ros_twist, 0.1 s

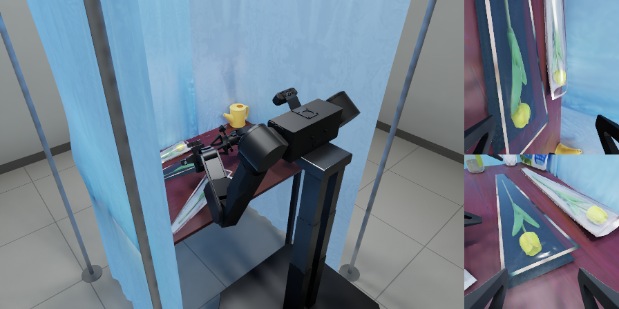R 558 -11 74, 45 80 -39, 88 -47 4, 69. L 535 132 97, 85 -3 -52, 52 -5 85, 99. Camera -641 853 1045, 64 -52 -56, -63 -77 0

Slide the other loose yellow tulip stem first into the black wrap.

right_twist: {linear: {x: -0.002, y: -0.003, z: -0.003}, angular: {x: 0.00, y: 0.00, z: 0.00}}
right_gripper: {position: 0.070}
left_twist: {linear: {x: -0.103, y: -0.011, z: 0.105}, angular: {x: -0.09, y: -0.48, z: -0.04}}
left_gripper: {position: 0.099}
